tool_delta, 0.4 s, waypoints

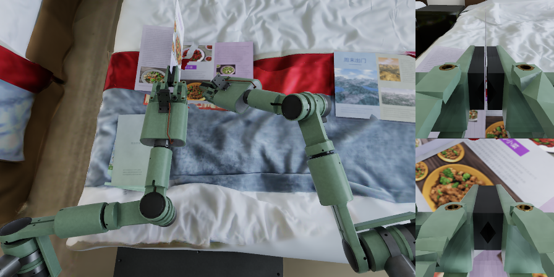R -47 716 373, -60 64 49, 64 1 77, 0. L -120 575 340, 4 17 98, 100 -1 -4, 2. Camera 734, -5 96 28, 100 6 0

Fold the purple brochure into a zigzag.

R500500500 L481509503500500500498
